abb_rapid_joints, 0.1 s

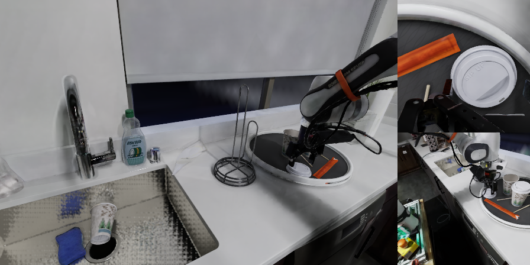R joints 2 20 -9 -122 5 142 -4, 572 -72 50, 0 0 -100, 12 99 0, 84. Camera 135 556 462, 84 -36 -41, -37 -93 4
MoveAbsJ [2.0,19.8,-9.2,-121.8,5.3,142.4,-4.3], vmax, fine, tool0;
g_MoveTo 84.4;

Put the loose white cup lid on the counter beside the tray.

MoveAbsJ [1.7,21.6,-9.0,-121.3,5.7,143.7,-4.7], vmax, fine, tool0;
